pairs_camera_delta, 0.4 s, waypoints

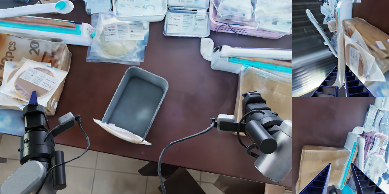R 289 20 916, -6 -30 95, -10 -95 -30, 48. L -337 -6 951, -18 -78 59, -5 61 79, 14. Camera 1095, 0 -25 -97

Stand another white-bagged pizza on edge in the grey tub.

R: position x=+0 y=+0 z=+0 grip=+1 | L: position x=+91 y=-38 z=-8 rotation rx=-12.6 ry=+2.7 rz=+8.9 grip=-14
